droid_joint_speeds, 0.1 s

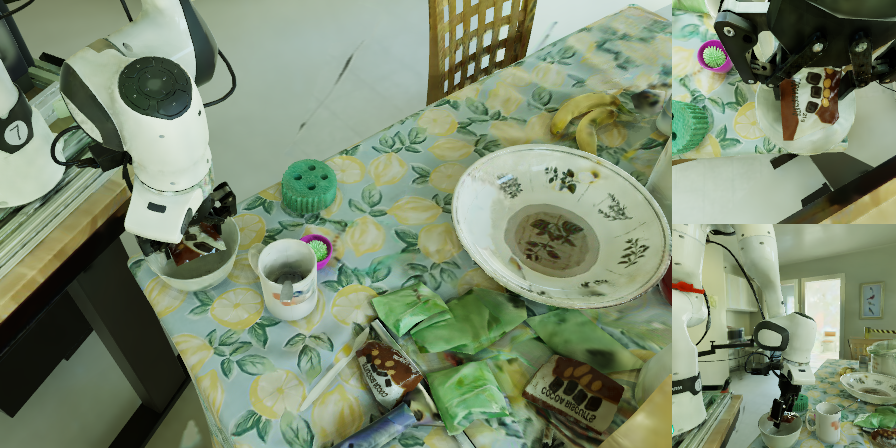R joints -2 11 5 -161 19 161 14, 307 22 77, -19 12 -97, -50 -87 0, 74. Camera 729 -345 749, -28 57 -77, 90 44 0

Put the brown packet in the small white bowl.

[-0.03, 0.22, 0.04, 0.06, 0.08, 0.16, -0.08, 0.13]
